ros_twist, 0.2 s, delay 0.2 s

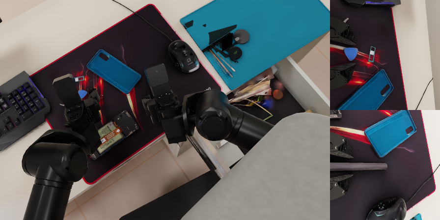R 443 -45 15, 57 -8 -82, -13 -99 0, 35. L 550 154 13, 71 -7 -70, -9 -100 0, 38. Camera 166 62 866, 25 -13 -96, -45 -89 0

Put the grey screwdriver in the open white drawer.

right_twist: {linear: {x: 0.002, y: 0.003, z: 0.004}, angular: {x: 0.02, y: 0.00, z: 0.00}}
right_gripper: {position: 0.004}
left_twist: {linear: {x: 0.001, y: -0.002, z: 0.000}, angular: {x: -0.01, y: -0.02, z: 0.01}}
left_gripper: {position: 0.023}
